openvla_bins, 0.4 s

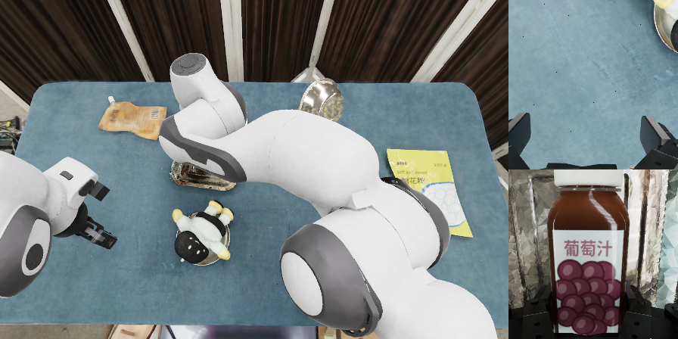R -124 -58 903, 1 44 90, 99 15 -8, 45. L -334 125 668, -1 38 93, 86 48 -19, 85. Camera 854, 1 -37 -93

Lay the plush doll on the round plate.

128 128 128 128 128 128 17 128 128 128 128 128 128 255
